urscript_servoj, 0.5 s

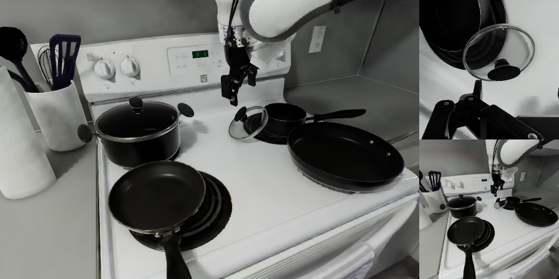R joints 9 29 19 -84 -32 112 15, 685 212 158, 20 -29 -94, -33 88 -34, 89. Camera 195 597 404, 73 -41 -54, -49 -87 -1
servoj([0.1549, 0.5004, 0.3293, -1.4595, -0.5526, 1.9574, 0.2606])
rq_move(0)

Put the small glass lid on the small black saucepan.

servoj([0.1996, 0.6441, 0.2808, -1.3613, -0.6631, 1.9583, 0.2257])
